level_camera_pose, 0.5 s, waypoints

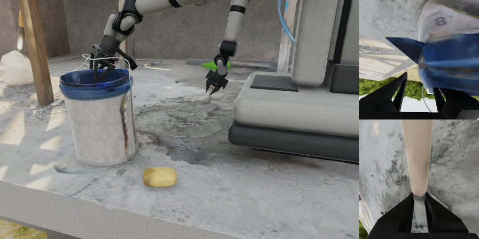R 144 363 1344, -36 83 42, 85 48 -22, 21. L -275 191 906, -47 86 -18, 45 6 -89, 54. Camera 429, 0 35 94, 100 0 0
R536591586464583542585548478021 L431548477453586482545506411054

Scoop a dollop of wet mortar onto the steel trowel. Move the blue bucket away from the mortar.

R530592568463584540584549478000 L439534480452586482545506411055
